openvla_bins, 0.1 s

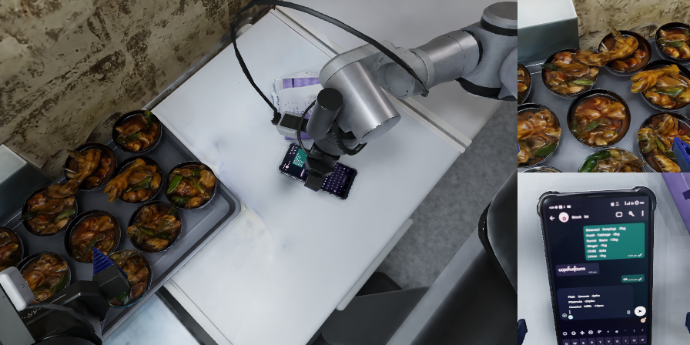R 131 -19 800, -10 30 95, 44 -84 31, 103. L -274 137 512, -43 -45 78, 86 -47 19, 103. Camera 788, 0 -35 -94

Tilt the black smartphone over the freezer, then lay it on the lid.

128 130 133 128 128 128 255 128 128 128 128 128 128 255
